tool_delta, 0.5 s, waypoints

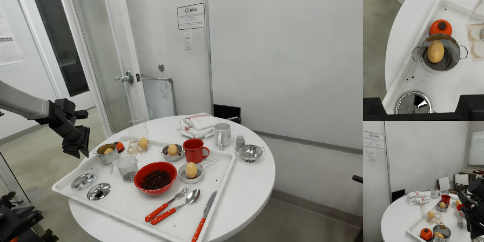R -460 437 682, -1 86 52, 100 0 1, 35. Camera 560, -5 43 90, 99 12 0

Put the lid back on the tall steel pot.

R432481499502498496493
